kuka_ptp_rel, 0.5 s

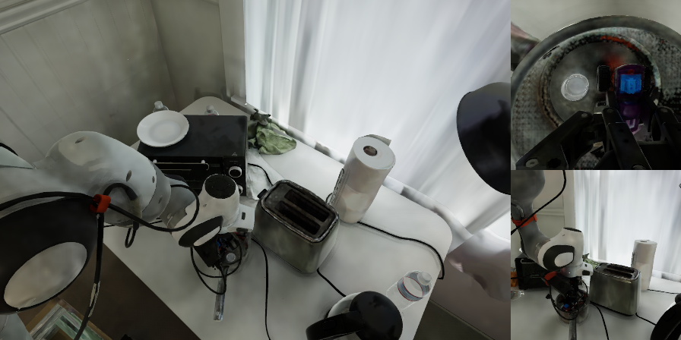R joints -8 16 2 -144 14 161 0, 464 -40 47, 3 10 -99, 31 94 11, 27. Camera 178 -328 913, 53 31 -79, 51 -86 0

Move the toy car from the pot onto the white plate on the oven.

PTP_REL {A1 1.70, A2 -13.67, A3 -2.48, A4 -0.04, A5 -4.62, A6 -13.60, A7 4.23}
GRIP(0.2)
